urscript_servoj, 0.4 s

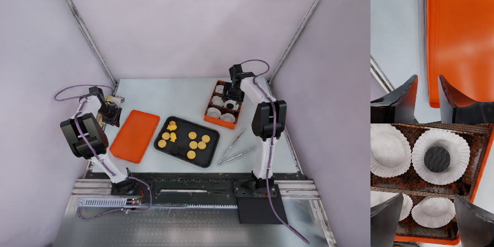R joints 10 126 112 -54 9 22, 485 -235 99, 38 -9 -92, -24 -97 0, 67. L joints 23 106 81 -54 9 38, 335 440 86, 24 -8 -97, -28 -96 1, 28. Camera -119 13 857, 51 3 -86, 1 -100 -3
servoj([0.1699, 2.2022, 1.9514, -0.9388, 0.1578, 0.3774]) # right
rq_move(41) # right
servoj([0.3963, 1.8568, 1.4160, -0.9401, 0.1572, 0.6654]) # left
rq_move(167) # left

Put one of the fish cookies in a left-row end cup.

servoj([0.4211, 1.9273, 1.5438, -0.6190, 0.0426, 0.1167]) # right
rq_move(40) # right
rq_move(172) # left
